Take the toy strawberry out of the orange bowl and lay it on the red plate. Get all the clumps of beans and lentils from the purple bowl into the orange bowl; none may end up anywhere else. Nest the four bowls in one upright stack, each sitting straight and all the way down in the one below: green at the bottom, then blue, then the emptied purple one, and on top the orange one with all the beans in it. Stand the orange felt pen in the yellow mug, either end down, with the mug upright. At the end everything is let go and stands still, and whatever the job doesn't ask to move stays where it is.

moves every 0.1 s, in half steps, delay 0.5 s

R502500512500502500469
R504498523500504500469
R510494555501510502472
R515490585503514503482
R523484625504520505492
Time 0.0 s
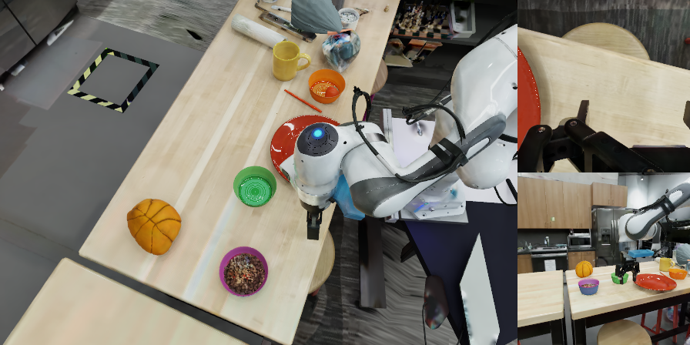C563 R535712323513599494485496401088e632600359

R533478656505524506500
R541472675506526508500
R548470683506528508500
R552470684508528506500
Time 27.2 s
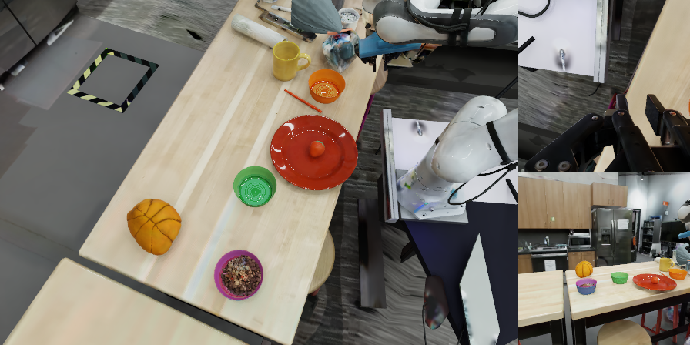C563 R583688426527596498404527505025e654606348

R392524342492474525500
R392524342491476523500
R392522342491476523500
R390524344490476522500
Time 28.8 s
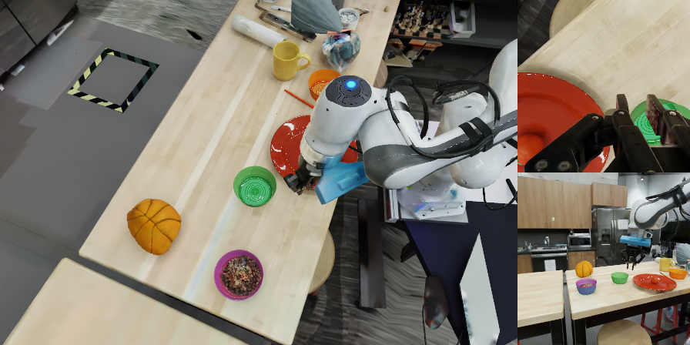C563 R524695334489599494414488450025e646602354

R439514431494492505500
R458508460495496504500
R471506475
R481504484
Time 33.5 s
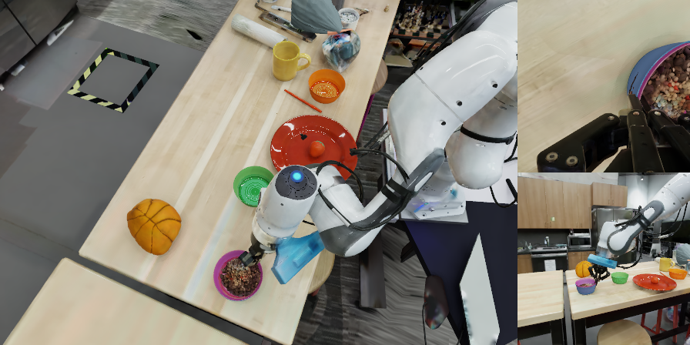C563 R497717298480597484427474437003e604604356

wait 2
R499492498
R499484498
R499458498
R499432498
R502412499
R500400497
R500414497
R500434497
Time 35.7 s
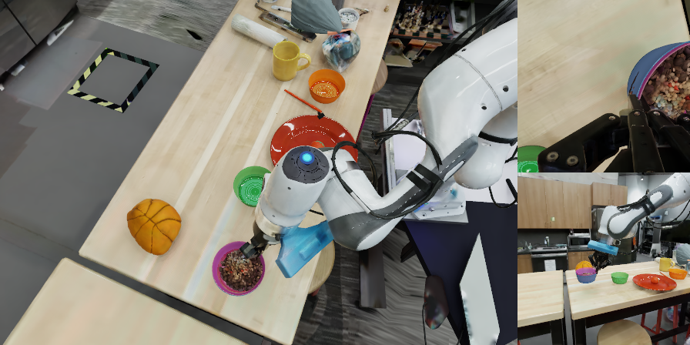C563 R498699298479597485426474437002e615601355

hold
hold
hold
hold
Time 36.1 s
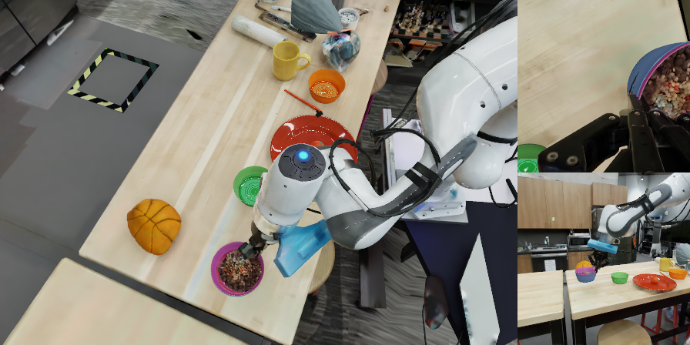C563 R497699298480597484427475437002e614601355

hold
hold
R508498509
R514496517502502499499
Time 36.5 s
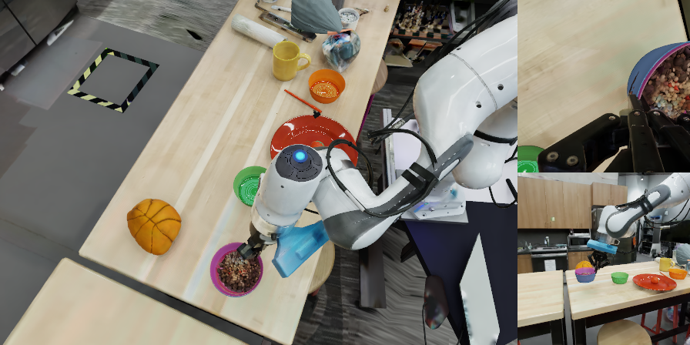C563 R497699298481597484427475437002e613601355

R532492544502508496499
R550486568502512493499
R574478602505516490499
R593472628507520489499
R609470646507524489499
R618470657508526488499
R622474661508526488499
R622478661508526488499
R622482659508526488499
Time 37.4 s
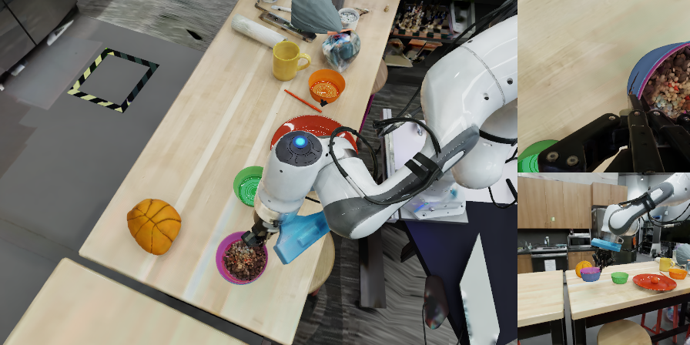C563 R501698306485598485422479441002e619601356

R620486656508526488499
R620490656508528488499
R618492657508528488499
R618494660511526488499
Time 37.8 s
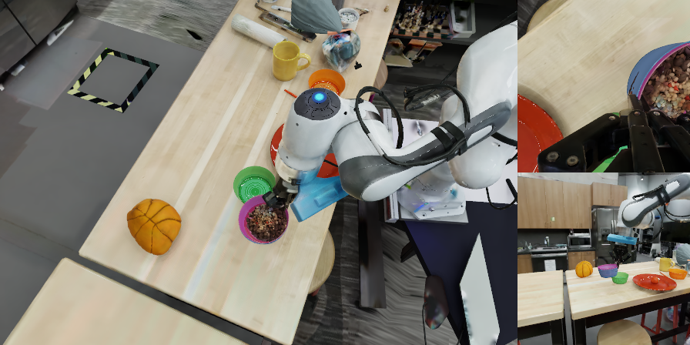C563 R515693327492599489414488450002e635600356

R616494661512526487499
R615494659512526487499
R615496657511526485499
R614496655511526485499
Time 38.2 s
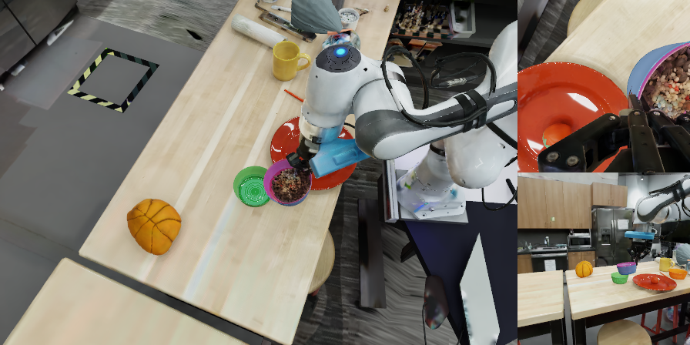C563 R531690349499600491408496462002e650603355

R614498655513526484499
R613500654511526482499
R611500652511526482499
R611502652511526482499
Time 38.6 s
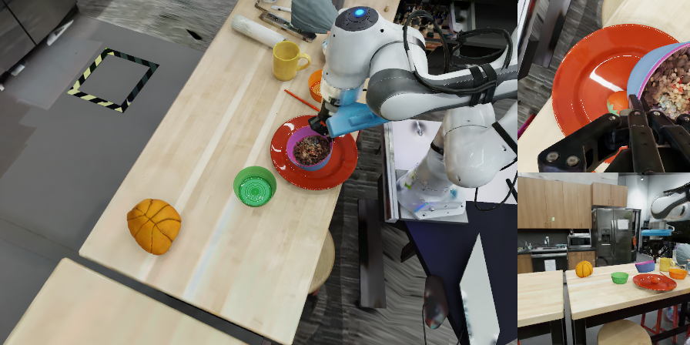C563 R546688372506600494404504474002e659606353

R610502651510526481499
R607502648510524481499
R603502646509524479499
R588502630507522481499
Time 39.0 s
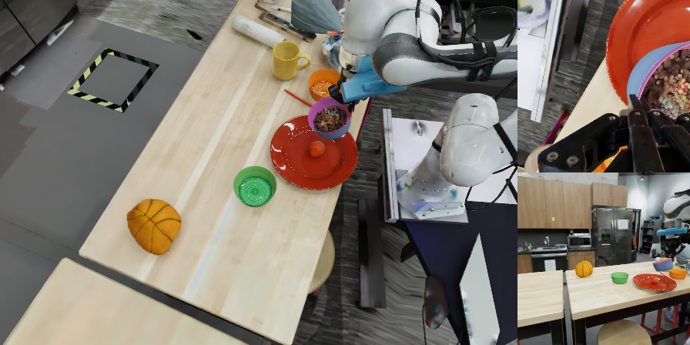C563 R562687394514599496402513487002e662608349

R575502615506518482499
R554500588505512485499
R539500567504508486499
R524498543505504490499
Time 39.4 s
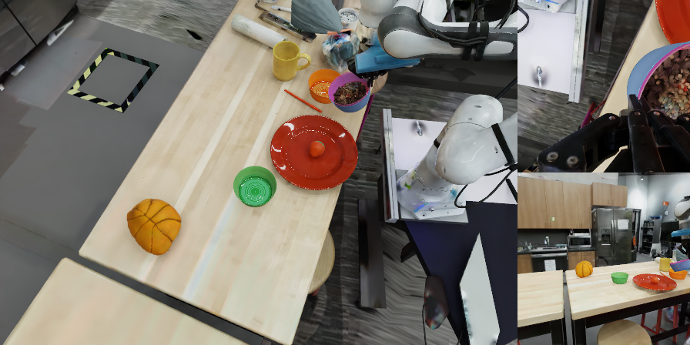C563 R578688416520598497402520501002e660608347

R513498528505502490499
R511498519505500493499
R510496518505500493499
R510496515505500493499
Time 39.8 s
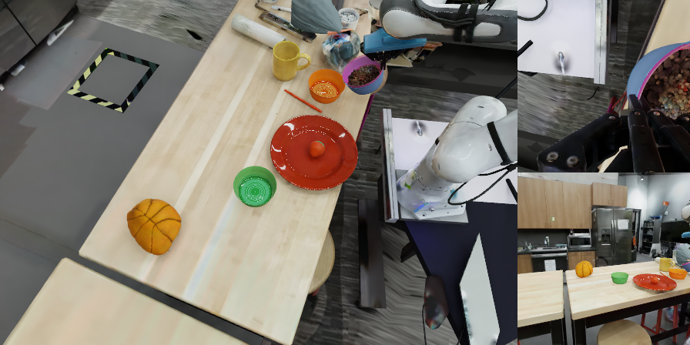C563 R588688431525597496404526510002e655606348

R510496515505500493499
R508498512503500495499
R506498508
R503500503
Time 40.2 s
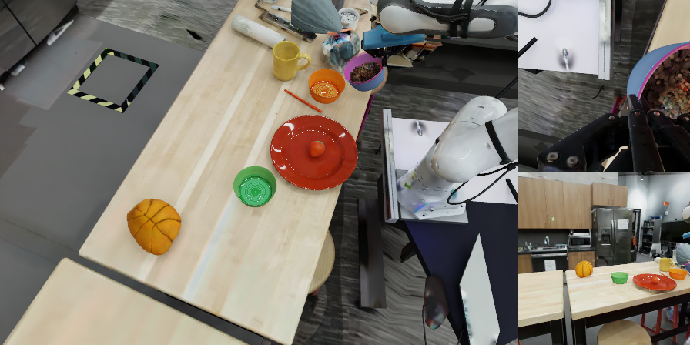C563 R589688433527596496404527511002e653605350

hold
hold
hold
hold
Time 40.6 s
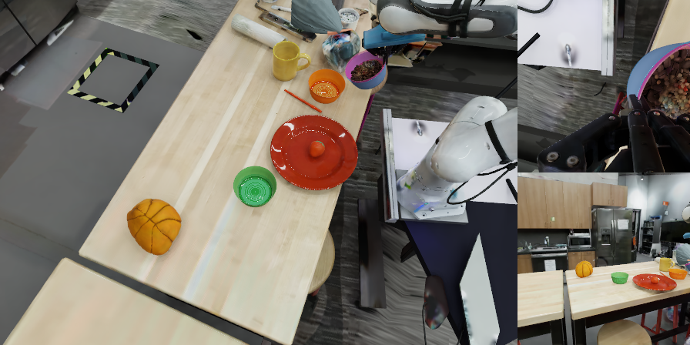C563 R590688435529596497405529511002e653604350

hold
R497498500500502494499
R494496500498502488499
R483490501497502471499
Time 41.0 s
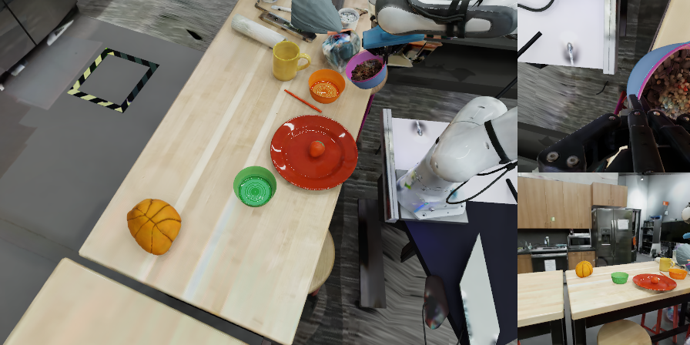C563 R591688435530595497405530511002e652604350

R473488505495502454499
R454486508495502436499
R438490514493504424499
R425496517493504421499
R420500521492504423499
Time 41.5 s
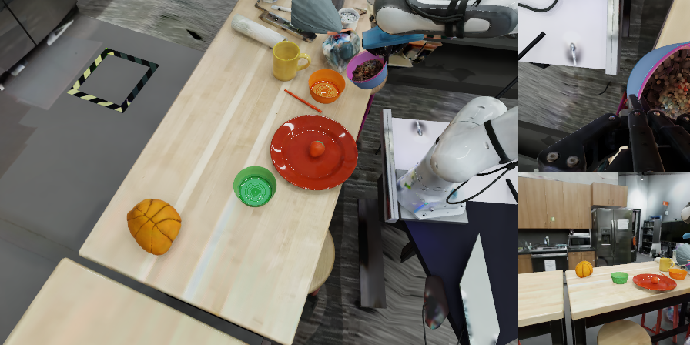C563 R591687435533594497406533511002e650604351

R422504522491504428499
R426506521494504434499
R428504520496504437499
R428500517498504439499
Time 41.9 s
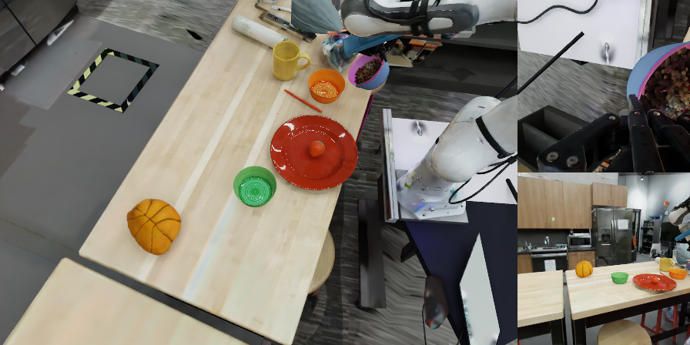C563 R587684434559581495420559509002e635600360

R427498513496504440499
R424498512498502442499
R425500511499502443499
R425502511499502443499
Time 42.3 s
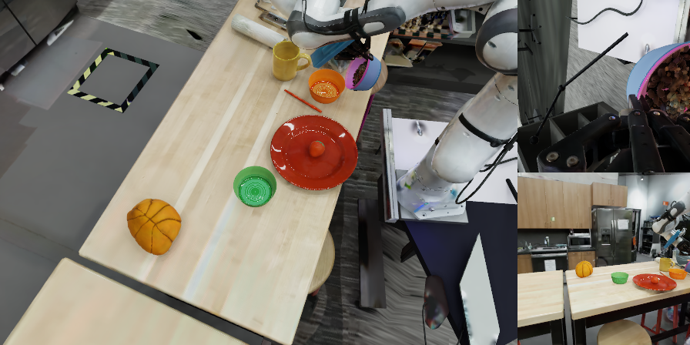C563 R578685435583555492446584505002e609603377

R437502509501502455499
R448502507501500465499
R464500507502500480499
R477494504502500490499
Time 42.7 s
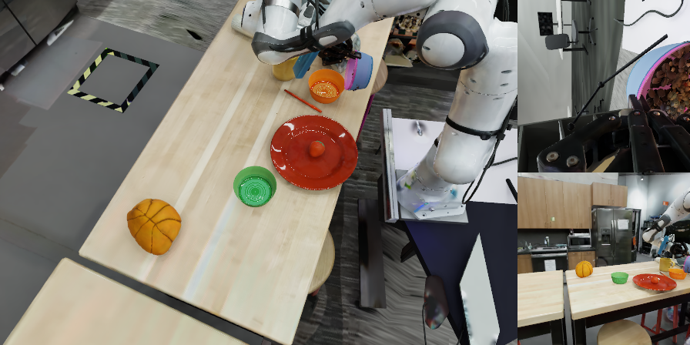C563 R570685437596527490473596501002e590613388

R486490502
R491488502
R494490500
R496494501
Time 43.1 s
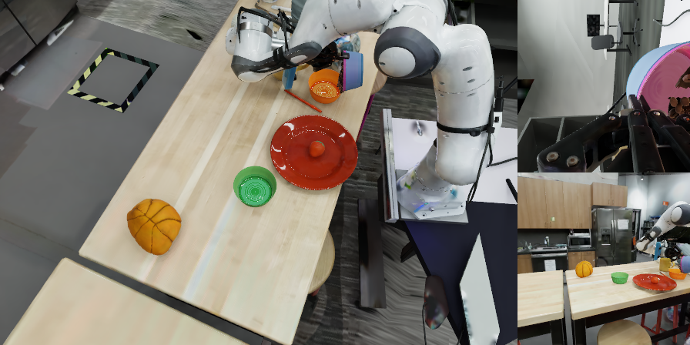C563 R563686438599504489496600501002e576626394

R497496500
hold
hold
hold
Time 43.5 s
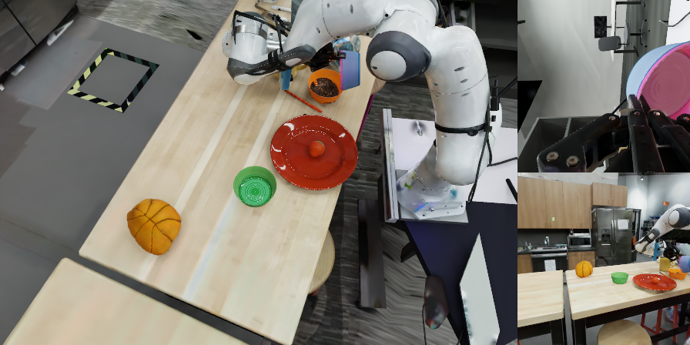C563 R561686438599502489498600501002e574629395

hold
hold
hold
hold
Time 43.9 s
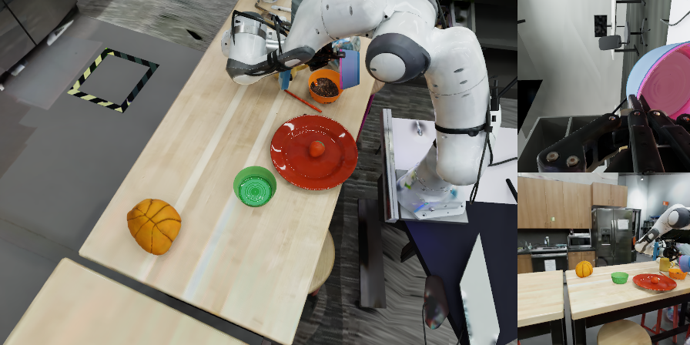C563 R560685438599502489499600502002e573629394

hold
R507496499500500506499
R513490500501500510499
R527476495502500527499
R543462492504500544499
R537448466504498563499
R528440437502498577499
R491442394500494584499
R458448362499490585499
R432462340500488587499
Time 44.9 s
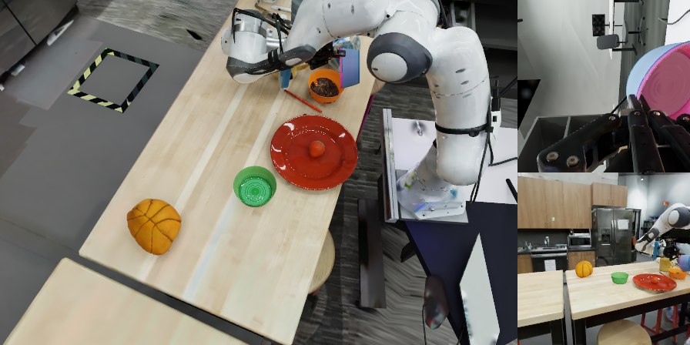C563 R561684439599505490495600502002e575626393

R417474332503488584499
R410490330503490584499
R408500331500494584499
R410514333500496584499
